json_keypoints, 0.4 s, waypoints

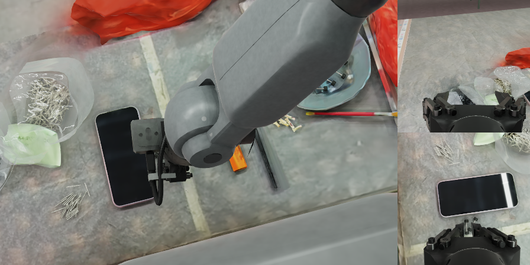R 277 -5 28, 3 21 -98, 99 -13 0, 16. L 291 331 220, 77 -21 -60, -25 -97 2, 89. Camera 110 -20 1092, 19 -5 -98, -26 -97 0
{"right": {"points": [273.8, -30.3, 145.4, 259.2, -2.6, 28.2, 295.0, -7.3, 28.1]}, "left": {"points": [198.4, 356.8, 291.6, 277.6, 278.1, 221.4, 305.0, 384.0, 218.8]}}

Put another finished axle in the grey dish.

{"right": {"points": [272.8, -24.2, 129.3, 259.9, 3.5, 12.1, 292.7, -0.7, 12.2]}}
